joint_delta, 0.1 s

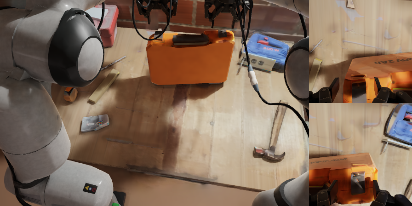R joints 4 16 15 -95 -4 110 19, 611 -93 289, 0 0 -100, 0 -100 0, 66. L joints -6 15 -8 -96 2 110 -15, 620 136 287, 0 0 -100, 0 -100 0, 66. Camera -107 -6 915, 51 14 -85, 15 -99 -8

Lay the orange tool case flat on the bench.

R499502501499499503488501 L499492500485499507490499
